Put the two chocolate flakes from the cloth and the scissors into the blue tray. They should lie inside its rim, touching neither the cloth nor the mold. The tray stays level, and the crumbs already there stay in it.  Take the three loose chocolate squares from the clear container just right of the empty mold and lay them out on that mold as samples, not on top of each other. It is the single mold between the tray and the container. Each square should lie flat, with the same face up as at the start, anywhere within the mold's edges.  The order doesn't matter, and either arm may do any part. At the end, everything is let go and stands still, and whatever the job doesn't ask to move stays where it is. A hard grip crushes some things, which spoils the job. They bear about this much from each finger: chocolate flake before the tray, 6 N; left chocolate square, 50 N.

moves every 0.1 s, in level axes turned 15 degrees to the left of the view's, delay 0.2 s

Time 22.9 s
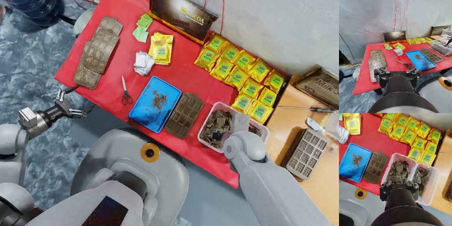C552 R543712399506599510592499460037e540572331 L428711472572559537548497412102e336675359

hold
hold
hold
hold
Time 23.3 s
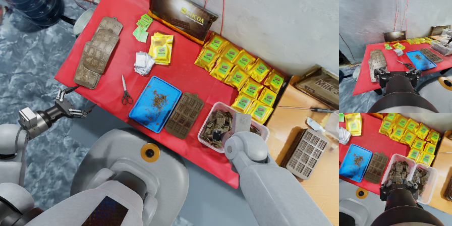C552 R543711399506599510592498460037e537568334 L428711472572559537548497412102e336675359

R488500510
R478499521
R475499524
R475501524
R474502525
R479502521
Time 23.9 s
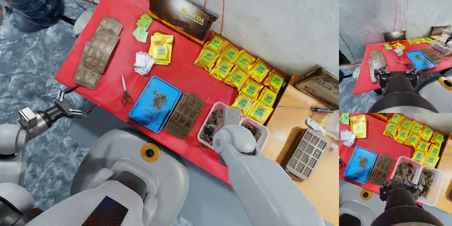C552 R534710407506599509591498459037e535567342 L428711472572559537548497412102e336675359

R480507521
R478511523
R482509517e508518512
R485513515e515526507
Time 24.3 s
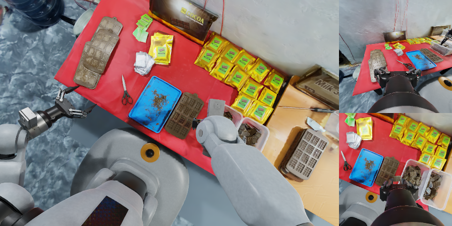C552 R527712415506599510591498460037e533569350 L428711472572559537548497412102e336675359

R482520517
R481526516
R486527512e514536512
R491526507e520541503
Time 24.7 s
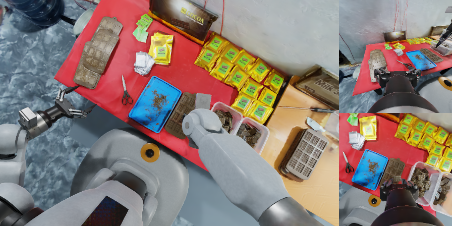C552 R520719422506599510592498460037e537578356 L428711472572559537548497412102e336675359

R490525505
R494516503
R497513502e510523497
R499512503e512526494
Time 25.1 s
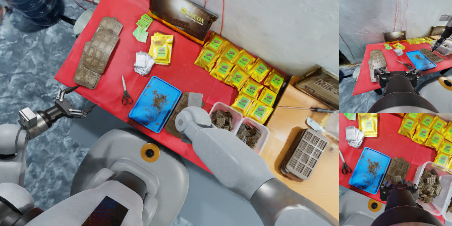C552 R517727424506599509592498460037e541590359 L428711472572559537548497412102e336675359

R496514501
R497511501
R499509500
R499507500e507516495
